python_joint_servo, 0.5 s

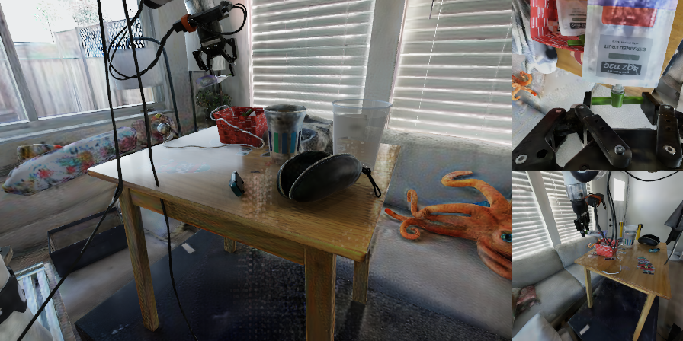R joints 22 26 10 -72 -20 102 0, 653 296 173, 19 -18 -97, -55 80 -25, 63. Camera 105 -446 230, 62 68 -38, 73 -68 -2
arm.servo_j([0.382, 0.461, 0.181, -1.257, -0.350, 1.780, 0.006])
arm.gripper.move(0.063)

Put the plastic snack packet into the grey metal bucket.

arm.servo_j([0.449, 0.259, 0.024, -1.454, -0.630, 1.669, 0.665])
arm.gripper.move(0.022)
